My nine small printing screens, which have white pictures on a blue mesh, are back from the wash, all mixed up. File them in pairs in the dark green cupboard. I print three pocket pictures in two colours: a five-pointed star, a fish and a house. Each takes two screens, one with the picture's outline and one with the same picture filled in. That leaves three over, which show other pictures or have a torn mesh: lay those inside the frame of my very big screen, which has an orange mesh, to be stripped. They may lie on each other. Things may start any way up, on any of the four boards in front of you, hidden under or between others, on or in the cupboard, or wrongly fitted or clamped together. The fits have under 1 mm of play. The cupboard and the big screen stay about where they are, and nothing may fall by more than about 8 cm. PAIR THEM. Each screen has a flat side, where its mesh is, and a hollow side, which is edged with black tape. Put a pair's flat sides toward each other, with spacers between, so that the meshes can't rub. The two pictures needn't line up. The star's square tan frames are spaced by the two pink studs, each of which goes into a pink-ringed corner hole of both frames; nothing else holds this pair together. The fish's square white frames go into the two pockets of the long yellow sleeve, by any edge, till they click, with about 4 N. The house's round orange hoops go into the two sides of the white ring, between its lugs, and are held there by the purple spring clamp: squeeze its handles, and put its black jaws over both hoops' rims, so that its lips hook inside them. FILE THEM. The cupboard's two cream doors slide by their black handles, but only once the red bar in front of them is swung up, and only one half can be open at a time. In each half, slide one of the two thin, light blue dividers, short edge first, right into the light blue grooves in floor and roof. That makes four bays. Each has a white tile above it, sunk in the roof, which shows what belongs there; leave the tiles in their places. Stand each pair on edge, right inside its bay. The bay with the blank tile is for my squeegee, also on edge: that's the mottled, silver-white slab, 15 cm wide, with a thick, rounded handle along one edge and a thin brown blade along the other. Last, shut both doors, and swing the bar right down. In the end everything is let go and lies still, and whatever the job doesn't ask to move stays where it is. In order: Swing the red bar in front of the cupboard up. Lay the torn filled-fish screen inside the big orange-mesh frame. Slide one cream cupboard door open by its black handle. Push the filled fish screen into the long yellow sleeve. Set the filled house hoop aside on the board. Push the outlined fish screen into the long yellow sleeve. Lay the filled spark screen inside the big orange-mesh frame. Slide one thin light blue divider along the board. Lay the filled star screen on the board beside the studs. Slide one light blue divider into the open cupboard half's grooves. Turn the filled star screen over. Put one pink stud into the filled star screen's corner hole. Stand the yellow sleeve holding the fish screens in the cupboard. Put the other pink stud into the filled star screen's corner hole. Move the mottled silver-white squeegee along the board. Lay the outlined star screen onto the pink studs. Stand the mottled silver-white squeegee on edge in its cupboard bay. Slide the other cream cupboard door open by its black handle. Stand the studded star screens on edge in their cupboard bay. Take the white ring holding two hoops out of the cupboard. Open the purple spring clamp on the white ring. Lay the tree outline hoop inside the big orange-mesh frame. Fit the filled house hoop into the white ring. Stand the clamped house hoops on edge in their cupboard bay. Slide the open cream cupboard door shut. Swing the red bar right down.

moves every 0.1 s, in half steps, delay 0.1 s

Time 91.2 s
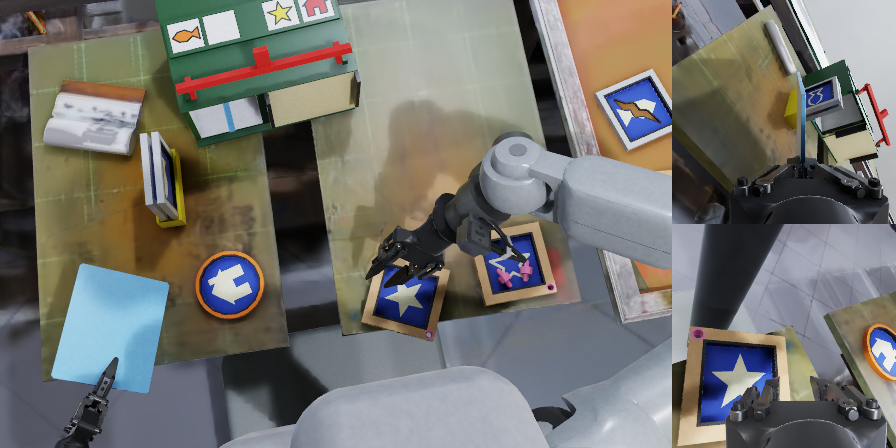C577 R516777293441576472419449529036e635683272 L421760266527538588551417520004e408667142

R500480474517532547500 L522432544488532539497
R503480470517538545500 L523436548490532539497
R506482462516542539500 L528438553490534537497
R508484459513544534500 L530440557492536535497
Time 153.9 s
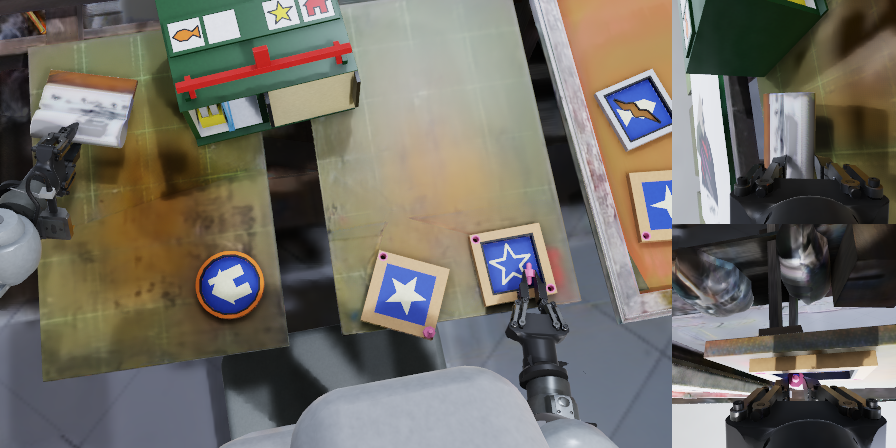C577 R580780302507539592400500508017e618699167 L394771352508553585492585448032e370674223

R487470532506488513490e541480537 L537522390537494498490
R477472545509482522490 L540520383541494498490
R473476558506476525490 L540520371534498503490
R468478566504474529490 L537514366529500509490
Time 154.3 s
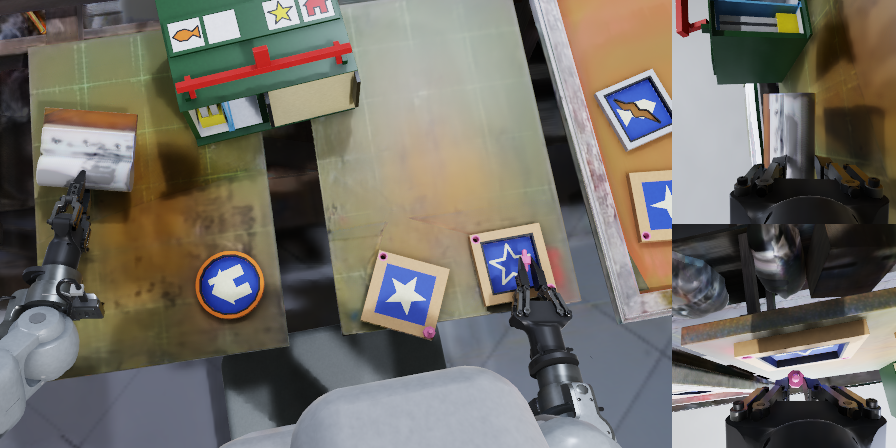C577 R577778307494538592401487500017e624696173 L399773333504529596491596472032e368687205

R457476570496474526490 L528504385525498506490
R451480569486474522490 L522500398519498505490
R442478564477476517490 L515492415513502510490e533508416
R440482560468480511490 L514492423506504511490
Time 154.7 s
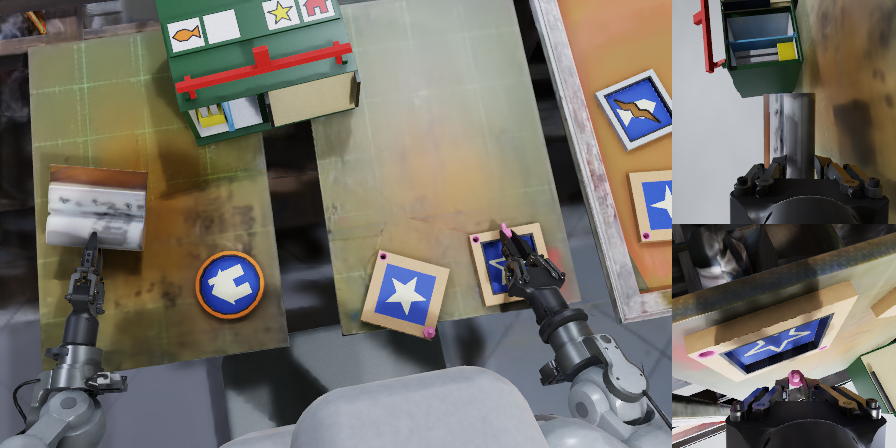C577 R568779319470548582407465487017e635697190 L405773308503511599484598489032e375698178

R436476549467484505490e547508602 L511486427504504511490
R439474541469488501490e542510608 L513488427504506511490
R439480529470490499490 L512482421500510516490
R443480528470490497490 L514478413493512519490
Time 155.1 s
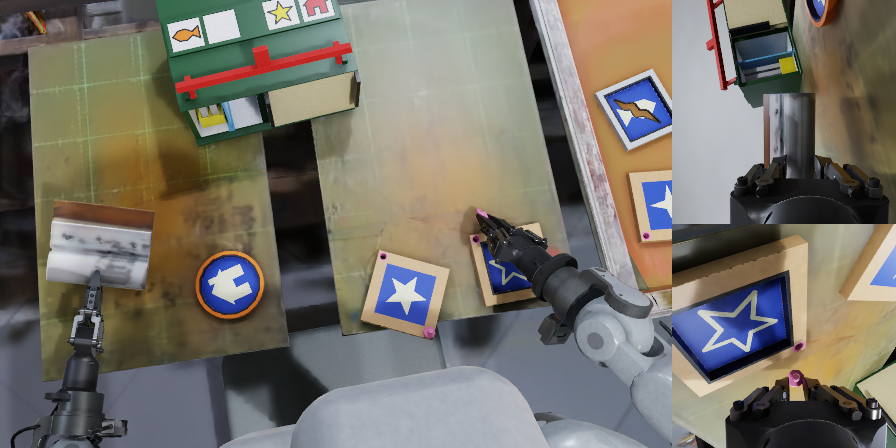C577 R560780324464567565409459492017e643698207 L407771295507509599475597493032e382694165

R446482522470492495490 L510472410489514521490
R454484523473496494490 L510470410485518520490
R453488515471496493490 L507466414474524522490
R453488513469496491490 L505462416468528525490
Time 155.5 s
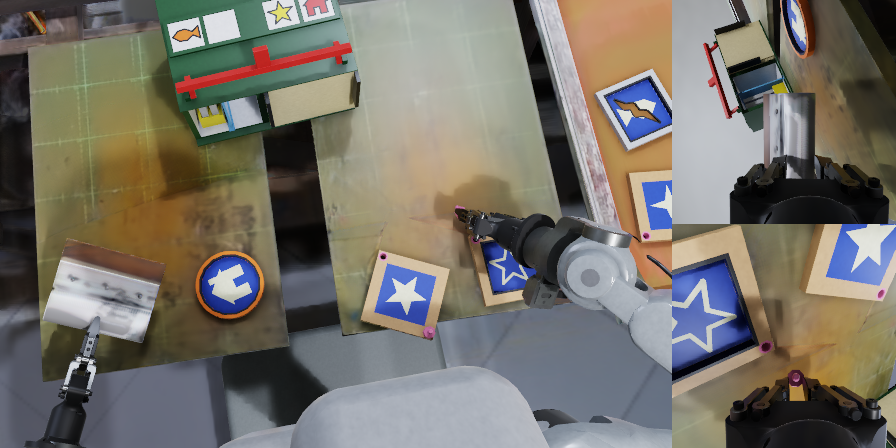C577 R550780325465584541408460504017e646696235 L410765274519524595458590486032e396673151

R454488511467496491490 L503460430464534523490
R454490511467498491490 L501468439458536520490
R452492507465500489490 L497474457459538516490e535398536
R449492500462502486490 L495482467460540512490e509422548
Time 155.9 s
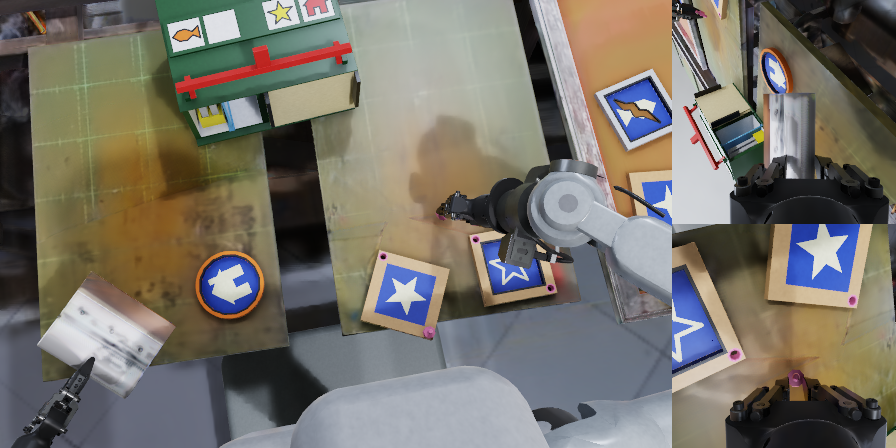C577 R542781324470594515407468516017e640688262 L411759260537553577442577475032e408650151

R446490496458502483490 L489494480463542506490
R444488493456502483490 L484504487463542502490
R445488491458504481490 L484516500470540497490
R446490485461504480490 L482522509475536494490e416502596
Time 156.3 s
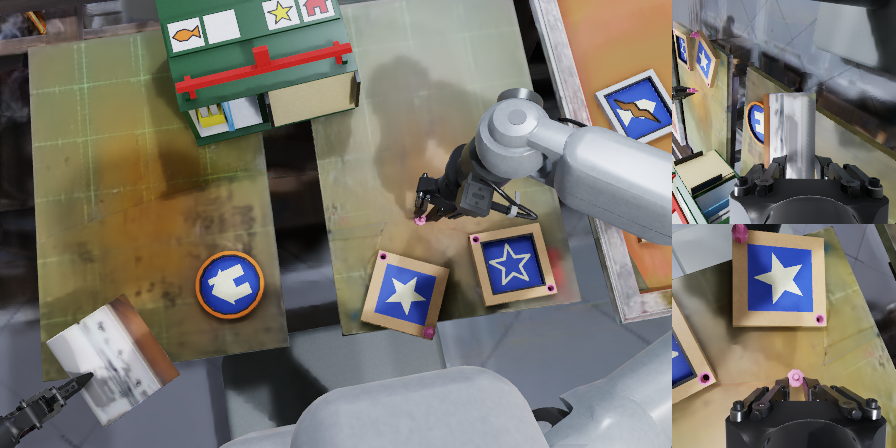C577 R533779320481597483405486528017e626678287 L410760256556569546434570475032e400644164

R454490483468502483490 L481538517480534487490e404522611
R462490484476502486490 L482550522482536483490
R474492488485502490490 L481564531491530478490
R481496493493500493490e458468522 L479570541502526476490e416614586
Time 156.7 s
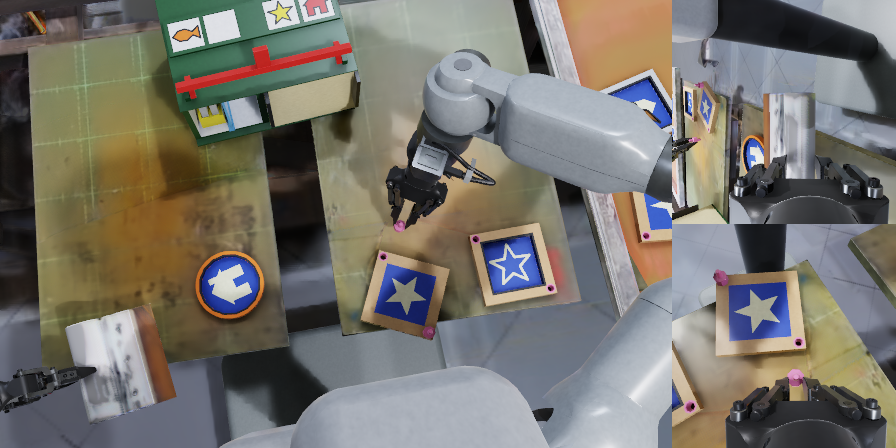C577 R526777317489593465405501532017e612674300 L409769261573564521438576484032e382655181

R490496496e472464510 L481564531501520480490e440596574
R500496502 L482552524500514486490
R498496502 L487538516501506492490
R496498499 L493534509
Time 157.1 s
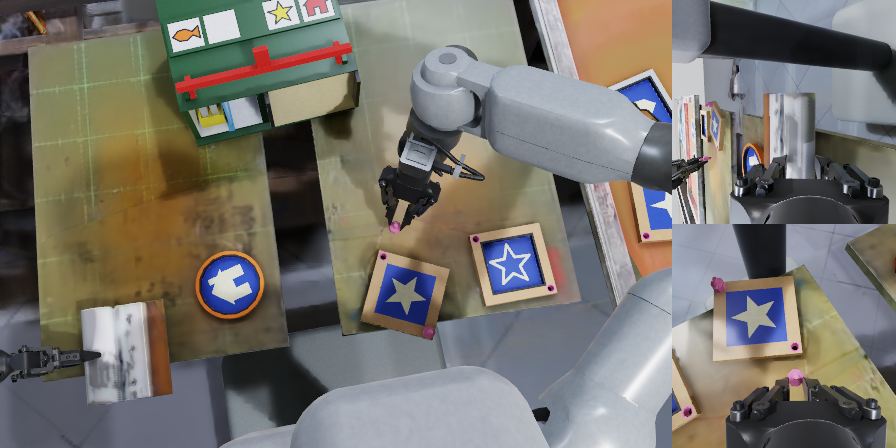C577 R525777316491593463405503532017e607670302 L407779265582556513445583492032e372671192

R496498499e488474500 L494530501
R496498499e486468500 L498530500
L498518498e496506514
L499508496e498496510
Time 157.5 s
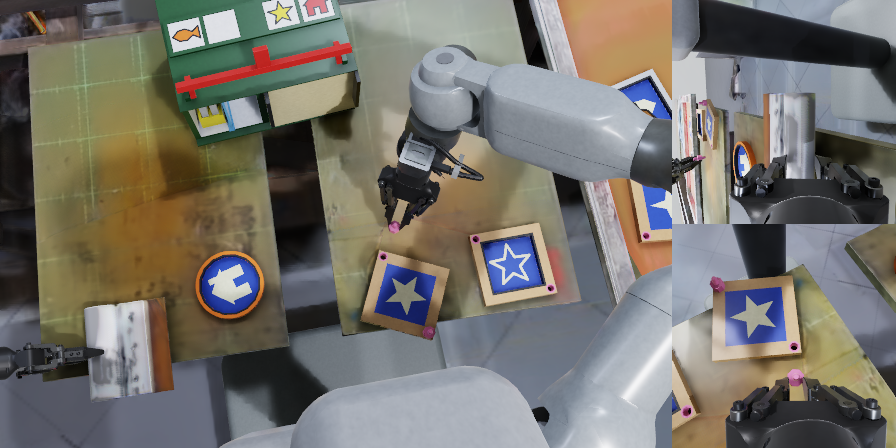C577 R525777316491593464405503532017e606667302 L407785266583555513446584492032e371677193

hold
hold
hold
hold
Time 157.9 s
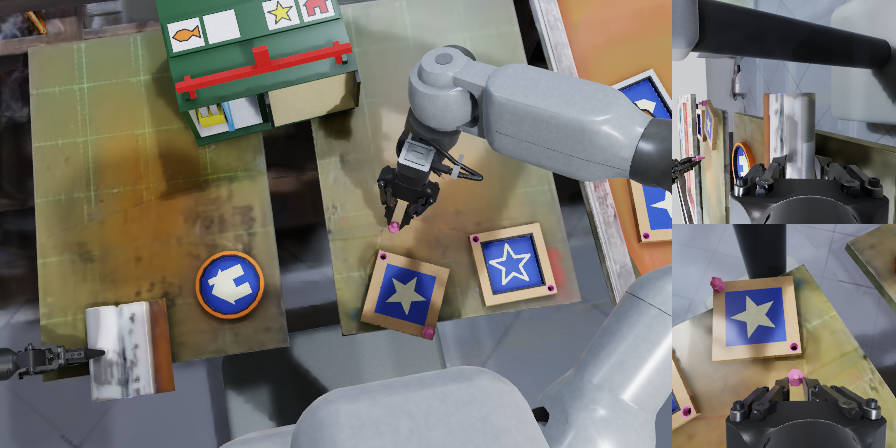C577 R525777316491593464405503532017e606667302 L407785266583555513446584492032e370677194

hold
hold
hold
R495504483 L500502500500500500515
R489506468 L500502500500500500515
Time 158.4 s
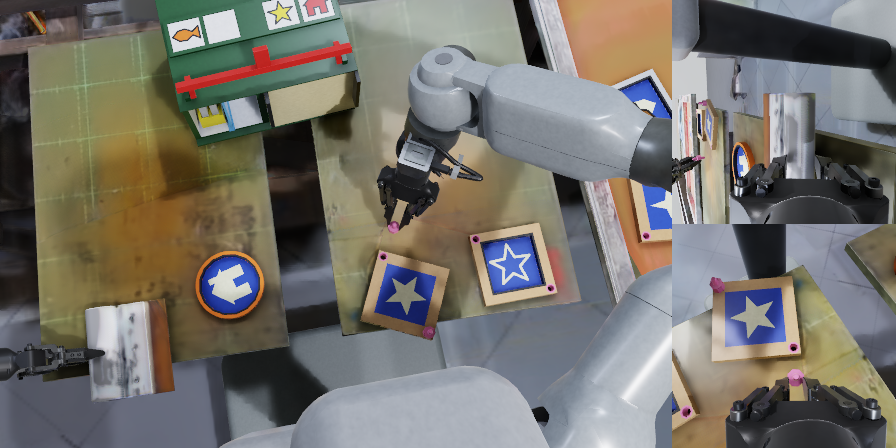C577 R524777316491593464405503532017e605666302 L407785266583555513446584492032e370677194

R492506470 L500502500500500500513
R495506479 L498506498498500502506
R497506483 L496508497
R497504483e494484497 L496508497e498490512
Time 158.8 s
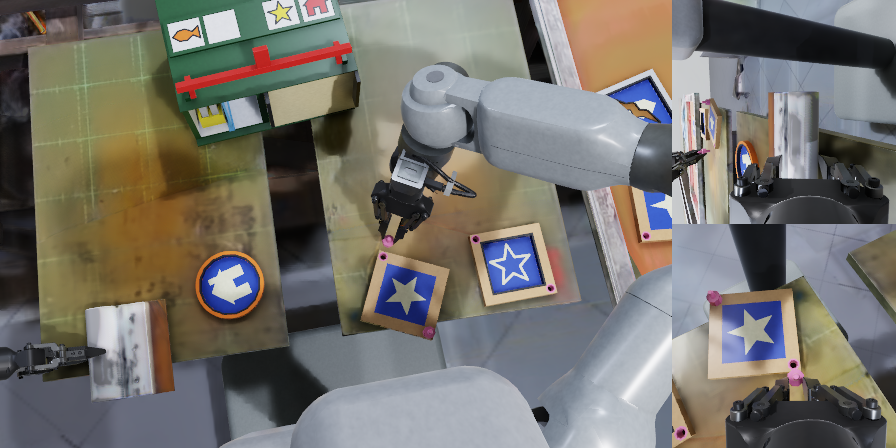C577 R522778310491593464405503532017e605666302 L407784266583554513447584492043e370676195

R496504485e494484499 L496508497e500488514
R498502490 L497508495
R497502491 L497508495
R499504494 L497508495
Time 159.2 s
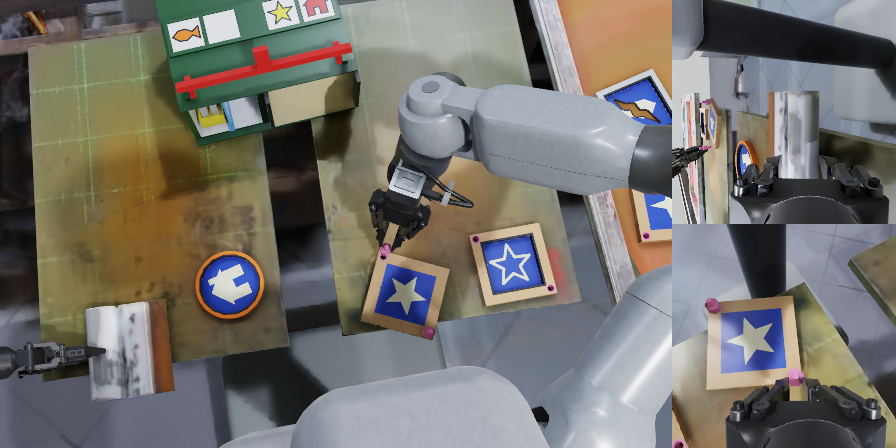C577 R521779307491593464405503532017e605664302 L407784266583554513447584492044e370675196

R499506492 L497508495
R499508492 L497508495
R499506494 L497508495e500488514
R500504498 L497508495e500488514
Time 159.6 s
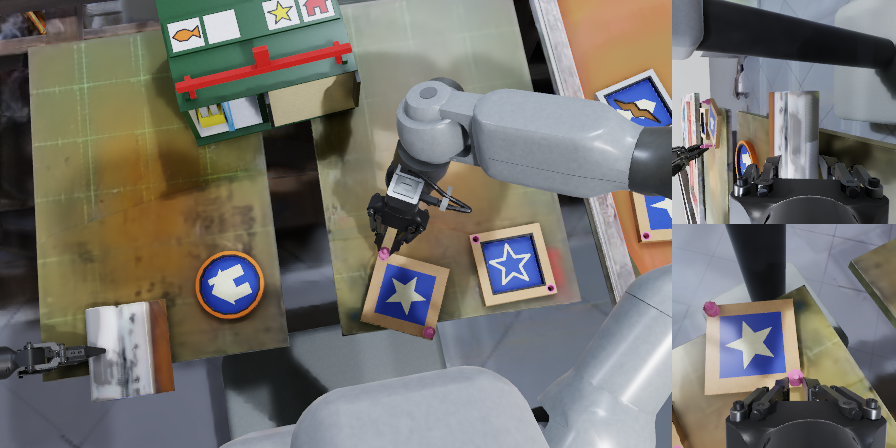C577 R521779306491593464405503532017e605664302 L407784266583554513447584492044e370675196

L497510495
L497508495
L497508495
L497508495
L497508495
L497508495
L497508495
R500504500 L497508495
R502506502 L497510495
R502508500 L497508495
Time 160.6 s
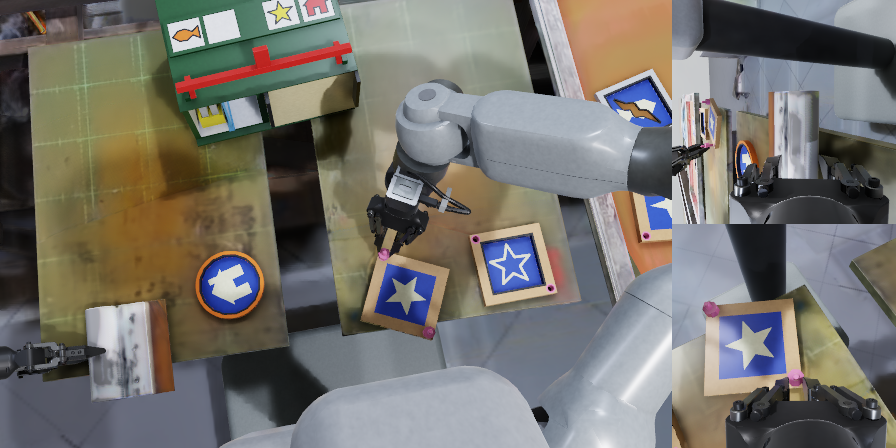C577 R521780306491593464405503532017e604665302 L407784266583554513447584492044e370673198

R500508502 L497508495
R500510500 L497508495
R500512500 L497508495
R500508498 L497508495
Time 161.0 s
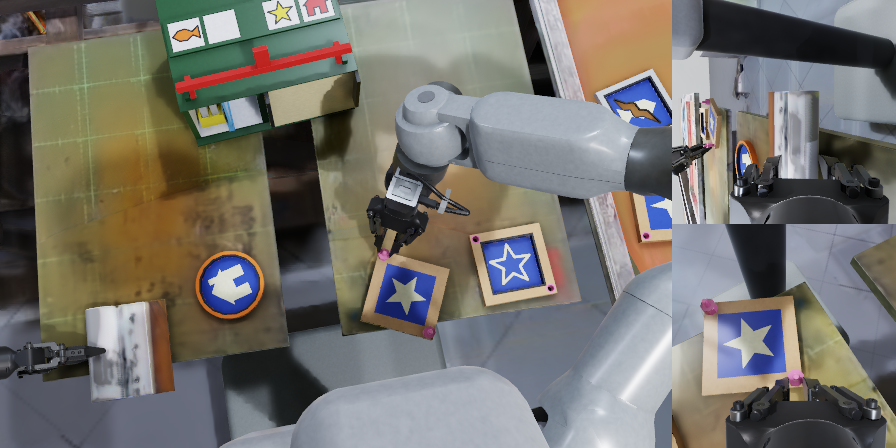C577 R521782306491593464405503532017e604666303 L407784266583554513447584492044e370673198

R500504500 L497508495
L497508495
L497508495
L497508495
L497510495
L497508495
L499508496
L497510495
R500500500500500500514 L497508495
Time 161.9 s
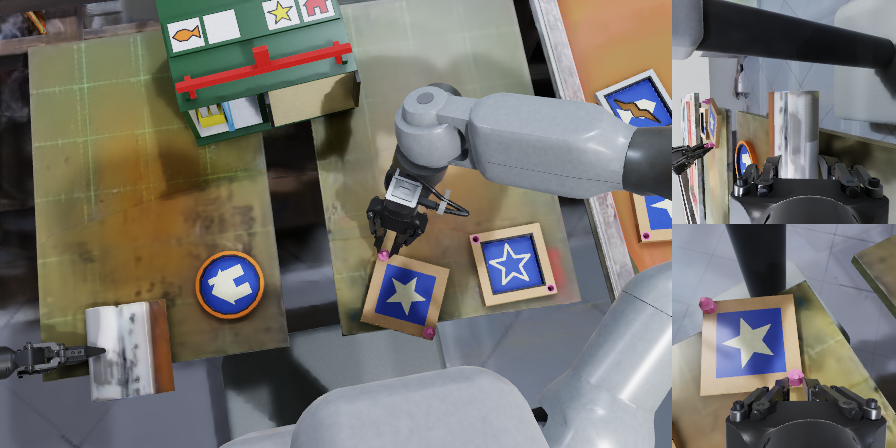C577 R521783306491593464405503532017e604666303 L407784266583554513447584492044e370673198

R500500500500500500514 L497508495
R500500500500500500510 L497510495
L497508495
L499508496
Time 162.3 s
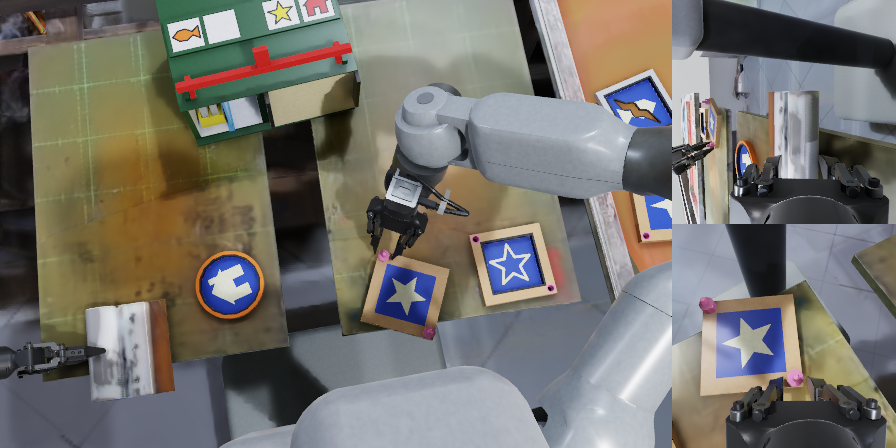C577 R521783306491593464405503532029e604666303 L407784266583554513447584492044e370673198

L497510495
L497508495
L497508495
L497508495
L497508495
L497508495
L497510495
L497508495
L497508495
L497508495
R501478504 L485498494
R505458509 L471486491
R502450514500502502500 L467472491
R502454514499504504500 L475464490498498502500
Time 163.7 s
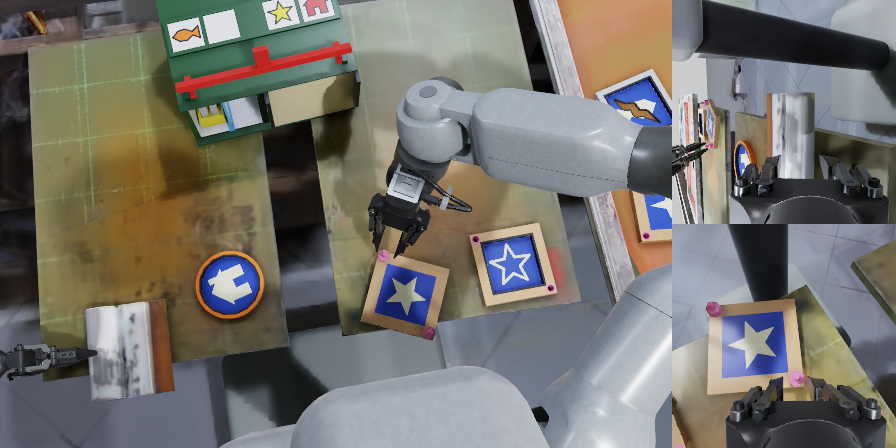C577 R521778306491592463405504532029e605664302 L403782265583555513446584491046e371671199

R504470511499510506500 L489478482493494505500e514438526
R505482507499514508500 L503492478489492506500e515434533
R516492502494522511500e545506469 L517506456478486511500
R526498502490530515500e562516455 L520506447474480514500
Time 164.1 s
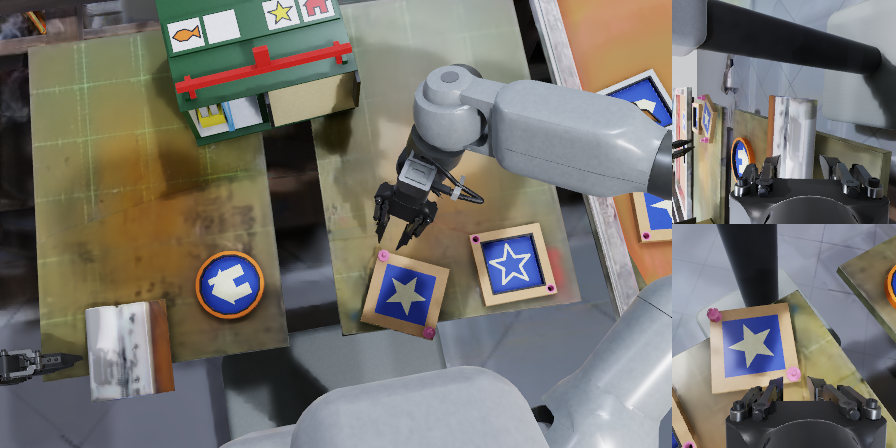C577 R522773308484591463408500539029e611664297 L400779262579560514442580483046e374658203

R554506506487540516500 L526504427465474517500e546402540
R574510507487546520500 L530504422461468518500e556396557
R593514510485552520500 L536510409456468520500
R603516512485554520500 L541512407457466518500
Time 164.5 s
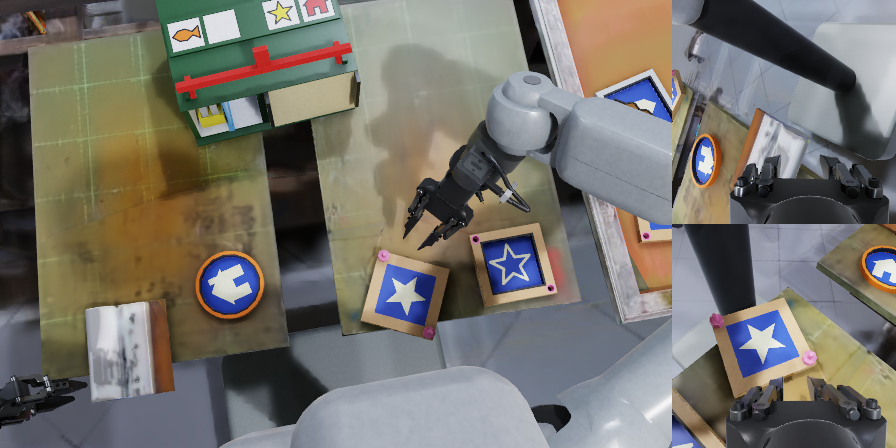C577 R533775309464585462422495563029e627672283 L402780248565575513438562452046e383640211

R617516516485554518500 L544516410457464514500
R623514517485556516500 L546524412458464512500e534470580
R614504522486554514500 L551532417456462507500e516496592
R608496523486550512500 L554540415455462503500
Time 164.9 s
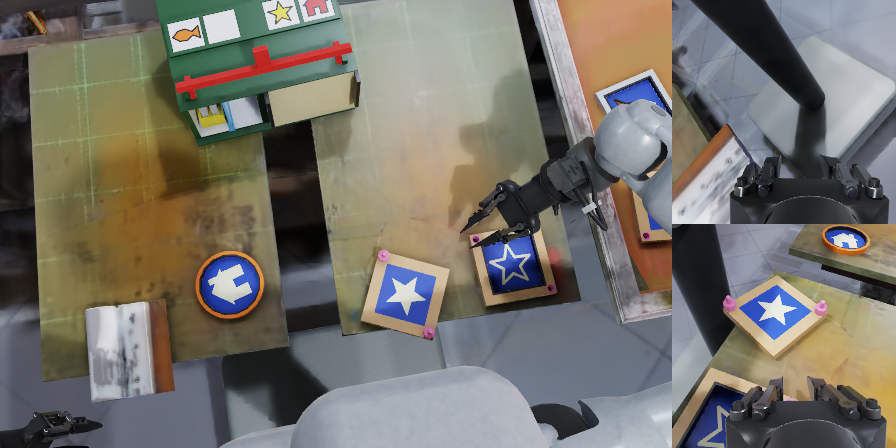C577 R556778312443577471450496587029e643687258 L408785231552585505451535420046e390632222

R588488522491540509500 L559548432456464495500
R570482521493534507500 L561552445457462489500
R544482515495522505500 L558556465458464481500
R529484511497514504500 L550558477459466477500
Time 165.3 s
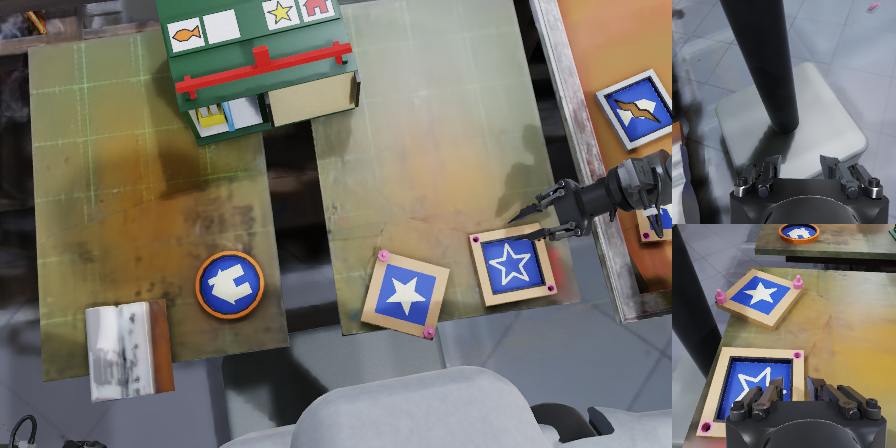C577 R573776315433572481474502597029e646699242 L419795217556583492477507403046e386642235

R511490506500508502500 L538556500463466476500
R504494503e501490496 L535554509464464474500
Re502484502 L527548520468464473500
R499502496 L522540526470464473500e450598419
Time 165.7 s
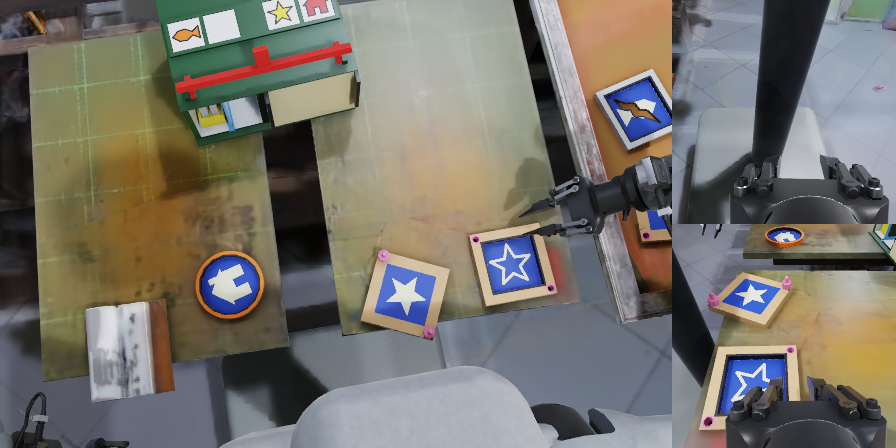C577 R576774316431571485480502598029e646700239 L429805216573567488503479402046e376663239

R497502495 L515530537472460473500
R498498500 L511524546476458474500
L506518541475458476500e480580410
L504512539475454476500e487576399
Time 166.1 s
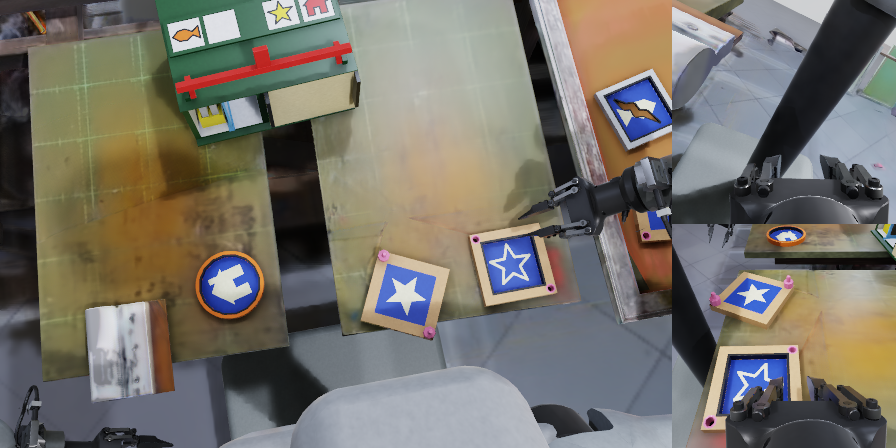C577 R575775316432571484480502598029e646699239 L434809223587549499523455414046e369682224

L499502542480450475500
L496496538481452477500
L495494530481454477500e502536498
Re501488506 L496490526482452475500e502536502
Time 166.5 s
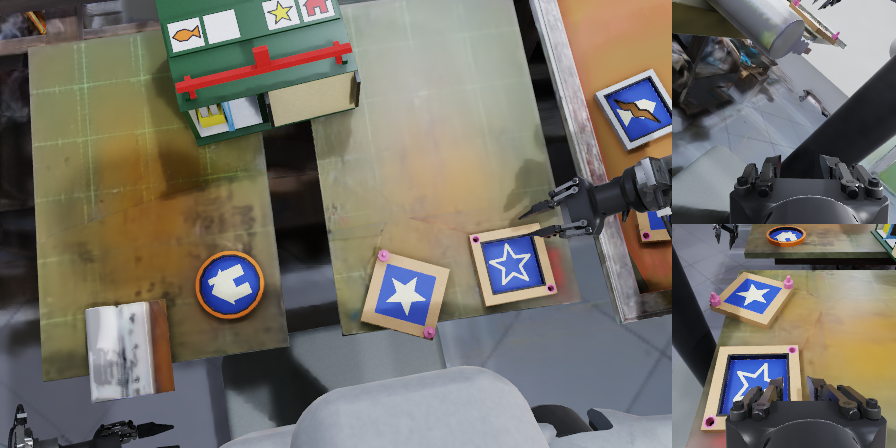C577 R575775316431571484480502598029e646699239 L434808232591533525541437434046e368694214

Re501486506 L492482523484450473500
R500504498 L493478519486452474500
L491476517488452476500
L494474513481456479500
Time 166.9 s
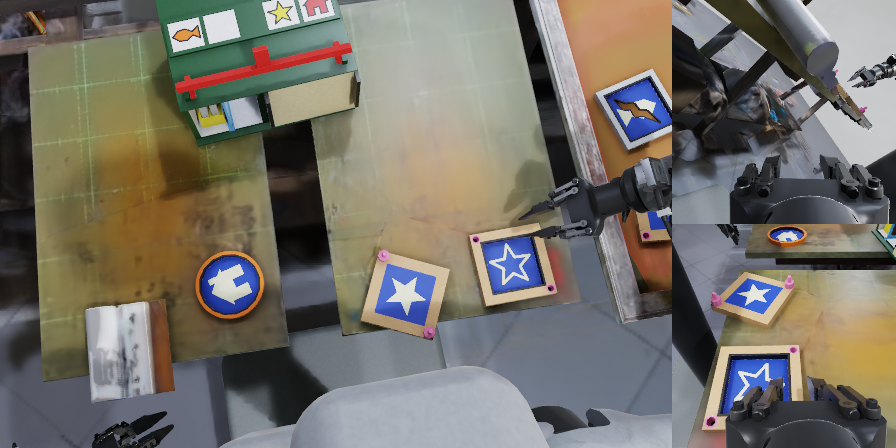C577 R575775316432571484479502598029e646697239 L432803240581520555548422459046e368700217

L502482500486474486500
L507492495495494495500e503506517
L504498501
hold
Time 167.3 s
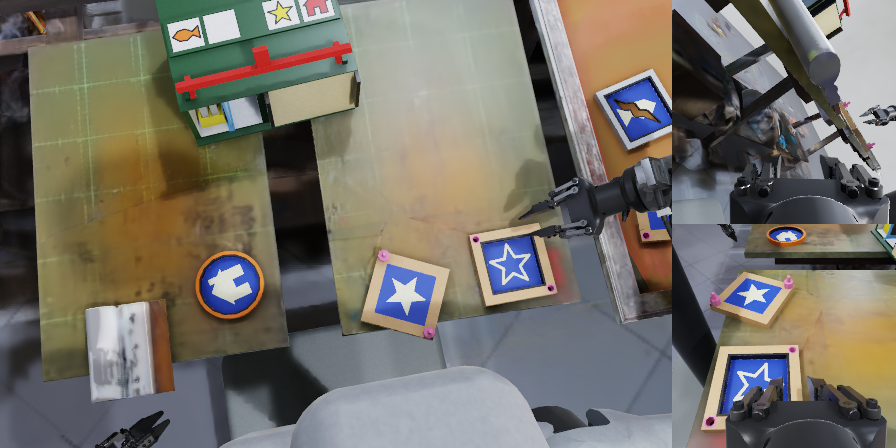C577 R575775316432571484480502598029e646697239 L432800241573519566547416472046e369702221

hold
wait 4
R490518498 L498494502498494498500
R480536497498498500500 L497488504495488495500
R479542491 L495478503489480494500e492464434
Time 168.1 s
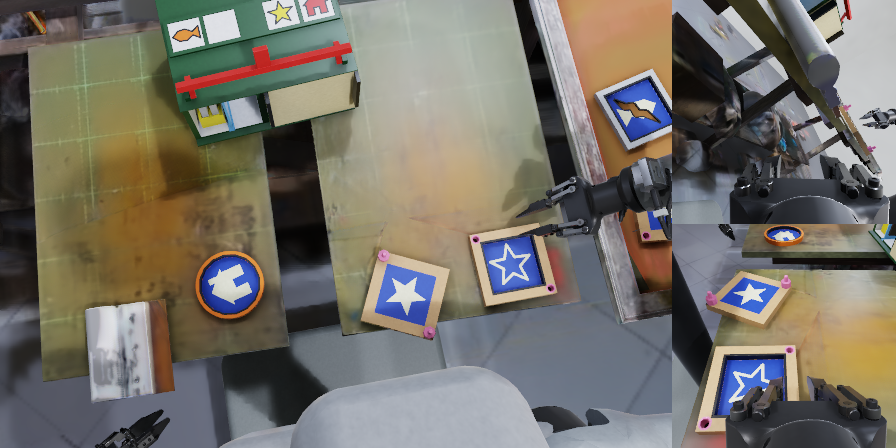C577 R573778316431571484479501598029e646696241 L431799242571519568547415476046e368699218

R485538492 L495472507485474492500e493448404
R491536495 L494464511486464488500
R491534495 L496462516488460484500
R497522495 L500466510493458479500e513490403
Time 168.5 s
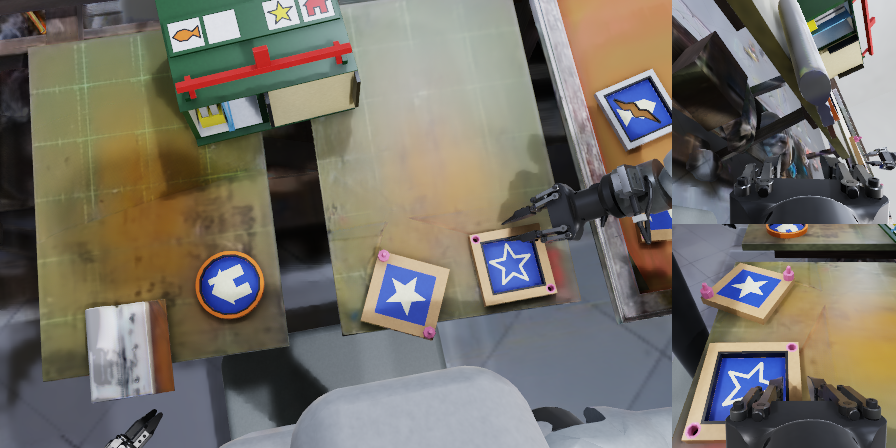C577 R570784316431571484479502598029e646694244 L429793244554523581543410496046e369693200

R503510496 L503470507500456476500e530500345
R504504499 L501478508506454473500e558520309
R504502501 L491480509512458476500
L490484513514462476500
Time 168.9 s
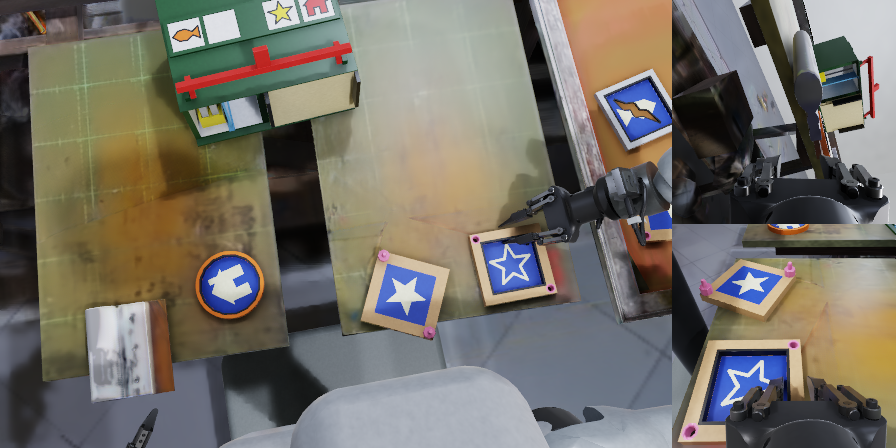C577 R570785315432571483478502598029e646694245 L429789245533514593527404505046e376695177

L490488511514468476500
L484488512511472483500e558532424
L480488513506476489500e550516441
L478484513503484494500
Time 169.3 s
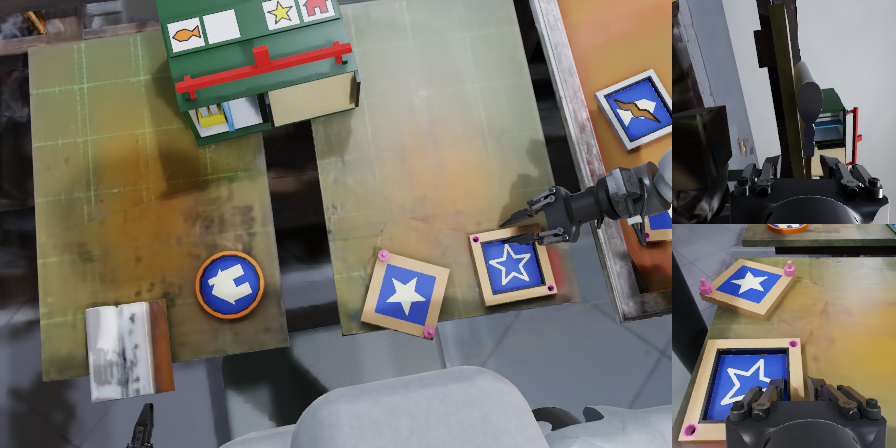C577 R570785315432571483479503598029e646694245 L426786248512503599512401502046e387702158

L482484511498488498500
L491492507498494500500
L500494502e508496489
Le507498491
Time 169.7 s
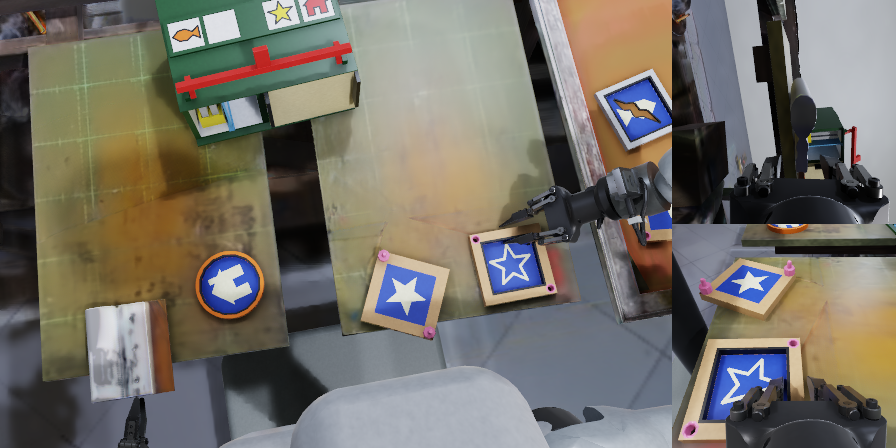C577 R570786315432571483479503598029e646694245 L424784249505503600510401503046e390701155

hold
hold
hold
R500500500500500500471 L500500516500500500486
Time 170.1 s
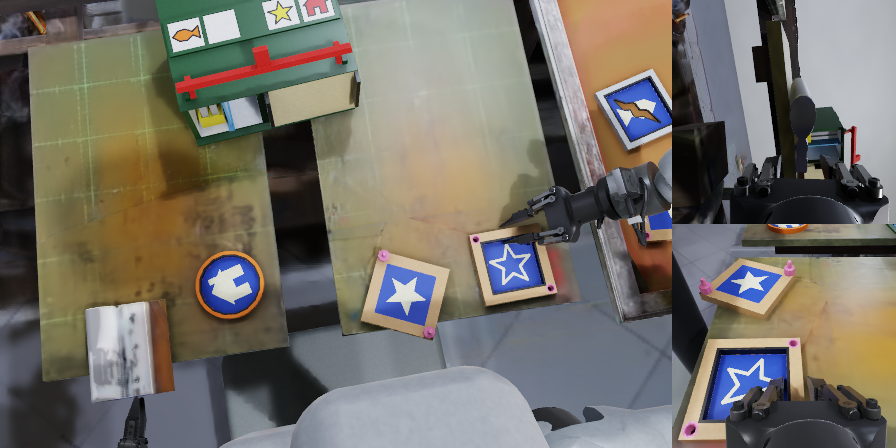C577 R570786315432571483479503598029e646694245 L423784249505503600510401503046e390701155

R500500500500500500471 L499500530500500500486
R500500500500500500482 L501496535502500500490
R500500500500500500483 L501496520
R500500500500500500483 L500498516e510502489
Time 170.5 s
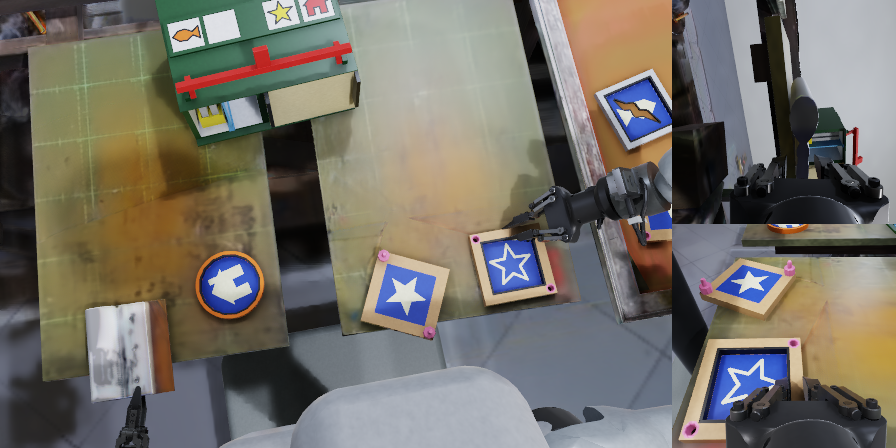C577 R570786315432571483479503598018e646694245 L423784254505503600510401503033e390702155

R500500500500500500483 L500500516e510504489
L499496518
L500498516
L500498514
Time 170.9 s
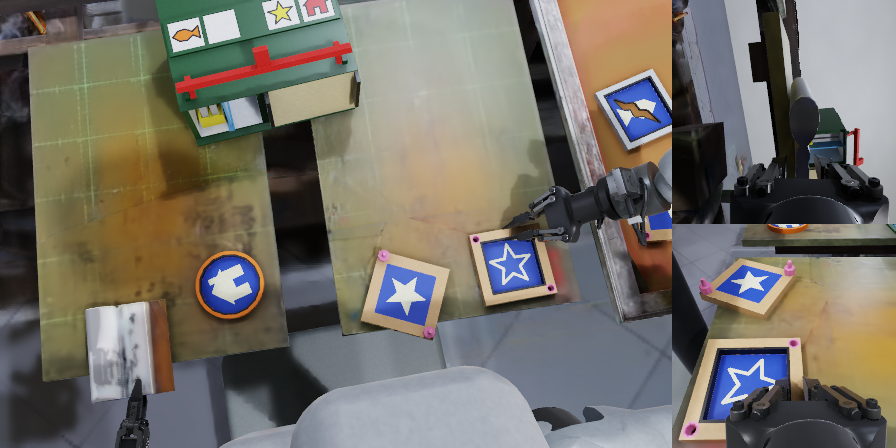C577 R570786315432571483479503598018e646694245 L423784257505503600510401503032e391703154

L500498514
L500498514
L500498512
L499498506
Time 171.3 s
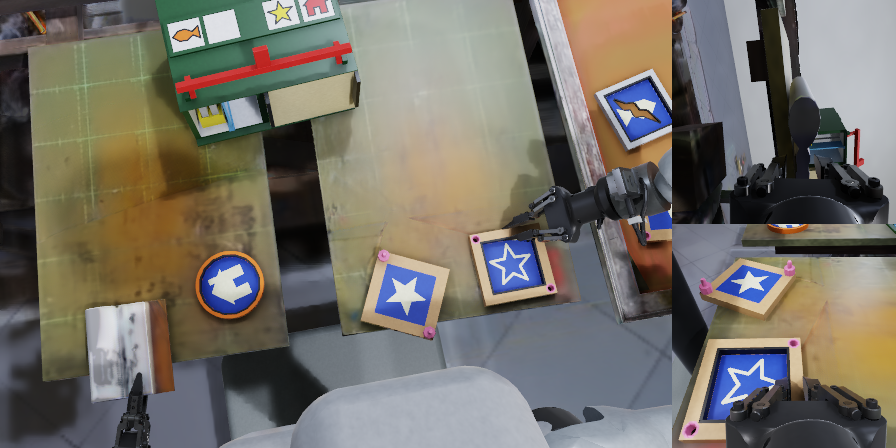C577 R570786315432571483479503598018e646694245 L424783259505503600510401503032e391704155

hold
hold
hold
L500500502500500500468
L500500502498500500468
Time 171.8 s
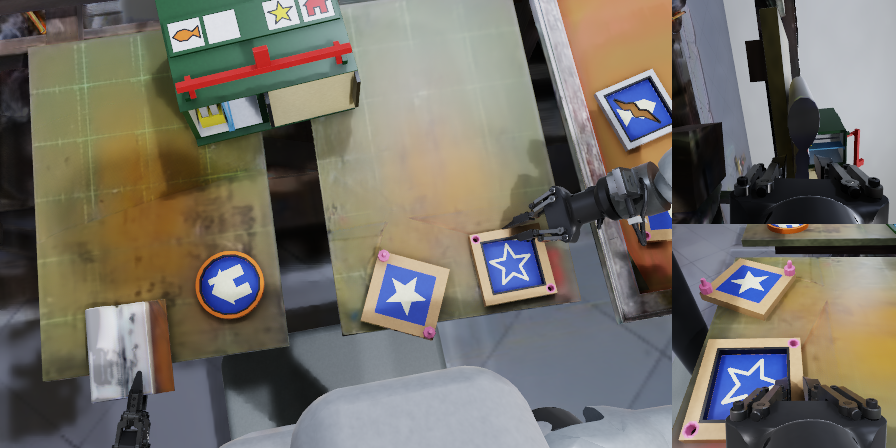C577 R570786315432571483479503598018e646694245 L424783260505503600510401502022e391704155

L500500502498500500479
L500500500500500500487
L500502498500500500487
L500502498500500500487
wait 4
R500480500 L502482500
R500460500 L502464502
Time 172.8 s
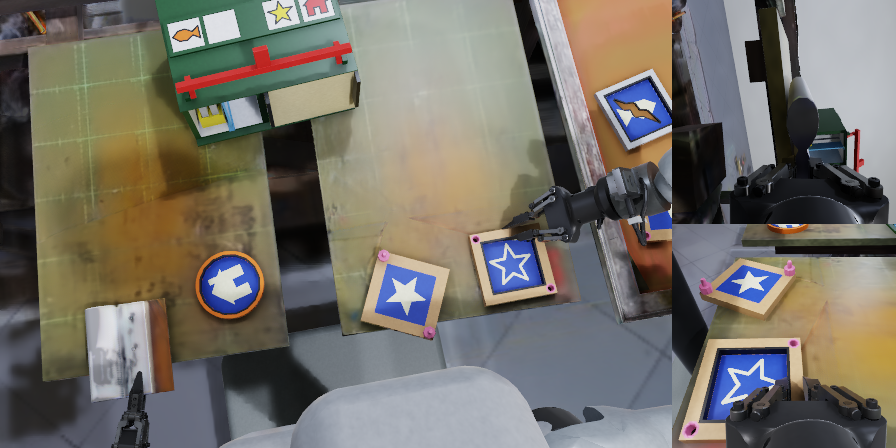C577 R571785315432571482479504598018e646695244 L423783259504504600510401504014e390703155

R494456501504504501490 L515456521502500502490
R492462499506508501490 L527458535505500505490
R475464480504518503490 L543452559507504509490
R461464466501526504490 L554448581506508513490
